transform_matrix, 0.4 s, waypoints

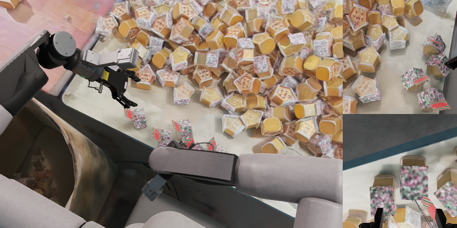R 313 89 108, 34 -13 -93, 37 93 0, 64. L 384 317 212, 21 -58 -79, -94 -34 0, 70. Camera 106 55 1101, 28 14 -95, 45 -89 0
right matrix: -0.866 0.366 0.341 0.313 0.342 0.931 -0.131 0.089 -0.365 0.003 -0.931 0.108; gripper: 0.064
left matrix: 0.271 -0.939 0.211 0.384 -0.741 -0.343 -0.577 0.317 0.614 0.000 -0.789 0.212; gripper: 0.070

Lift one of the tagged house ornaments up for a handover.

right matrix: -0.862 0.365 0.351 0.316 0.337 0.931 -0.139 0.098 -0.378 -0.001 -0.926 0.051; gripper: 0.063
left matrix: 0.270 -0.939 0.213 0.385 -0.742 -0.344 -0.576 0.317 0.614 -0.002 -0.789 0.212
